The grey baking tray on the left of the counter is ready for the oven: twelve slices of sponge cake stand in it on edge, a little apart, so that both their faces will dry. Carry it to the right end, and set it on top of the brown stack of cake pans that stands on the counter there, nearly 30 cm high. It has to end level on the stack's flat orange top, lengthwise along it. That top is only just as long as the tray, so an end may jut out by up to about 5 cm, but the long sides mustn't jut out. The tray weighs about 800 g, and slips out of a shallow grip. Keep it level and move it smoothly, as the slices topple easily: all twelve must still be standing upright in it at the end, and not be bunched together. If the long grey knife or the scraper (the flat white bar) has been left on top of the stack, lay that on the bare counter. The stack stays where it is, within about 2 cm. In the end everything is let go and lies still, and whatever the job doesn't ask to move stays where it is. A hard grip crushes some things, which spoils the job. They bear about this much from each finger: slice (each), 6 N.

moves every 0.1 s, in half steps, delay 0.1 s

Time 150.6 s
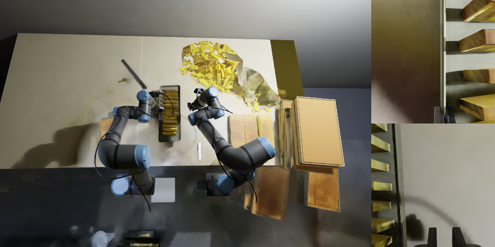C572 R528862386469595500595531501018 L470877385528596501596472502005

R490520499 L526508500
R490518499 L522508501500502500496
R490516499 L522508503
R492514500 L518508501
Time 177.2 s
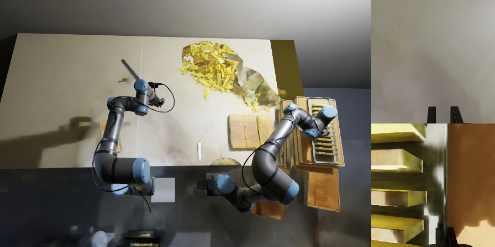C572 R721821344529596498405529507005 L471844386528596501596472501018

R498508500
R498508498
R498508498
R498510498
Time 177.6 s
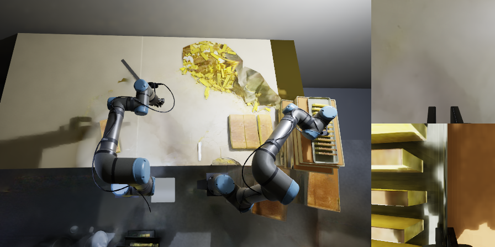C572 R721822344529596498405529507005 L471844386528596501596472501018

R500500500
R500500500500500500495
hold
hold
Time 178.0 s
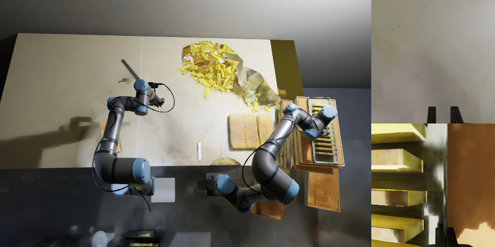C572 R721822344530596498405530507005 L471844386528596501596472501018

R498500500500500500514
R496498498500500500509
R496496498500500500509
R496496500
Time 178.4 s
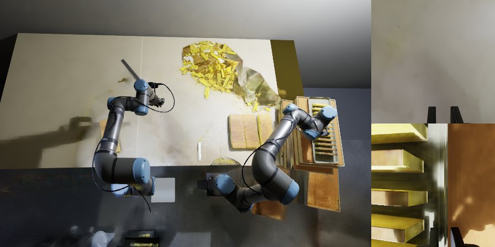C572 R721821343530595498405530507015 L471844386528596501596472501018

R494492502
R494484502
R486464501
R482444501
